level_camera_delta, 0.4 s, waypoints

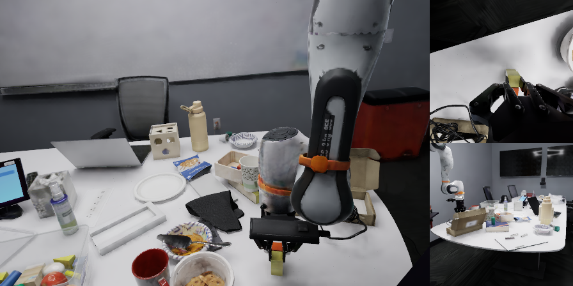R 116 552 492, 0 100 1, -98 0 18, 29. Camera 607, -3 41 91, 100 8 0

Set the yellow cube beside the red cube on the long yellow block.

R499504501500500500471
